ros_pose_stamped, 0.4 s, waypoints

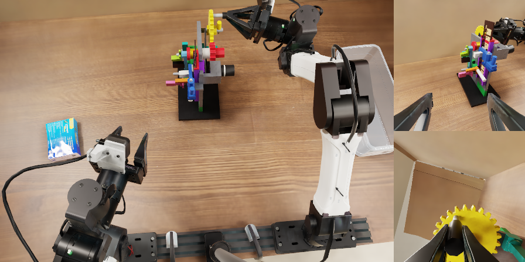R 539 -83 219, 35 93 9, 27 0 -96, 15. L 217 170 243, 93 -34 -14, -34 -94 0, 57. Camera -41 47 891, 37 -2 -93, -8 -100 -1
right_pose: {position: {x: 0.5393, y: -0.0831, z: 0.2193}, orientation: {x: -0.673, y: 0.036, z: -0.222, w: 0.705}}
right_gripper: {position: 0.0152}
left_pose: {position: {x: 0.2166, y: 0.1705, z: 0.2432}, orientation: {x: 0.743, y: -0.129, z: 0.647, w: 0.114}}
left_gripper: {position: 0.0568}

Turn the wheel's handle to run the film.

right_pose: {position: {x: 0.5490, y: -0.0848, z: 0.1849}, orientation: {x: -0.678, y: 0.063, z: -0.210, w: 0.702}}
right_gripper: {position: 0.0096}
left_pose: {position: {x: 0.2159, y: 0.1706, z: 0.2438}, orientation: {x: 0.743, y: -0.128, z: 0.647, w: 0.114}}
left_gripper: {position: 0.0575}
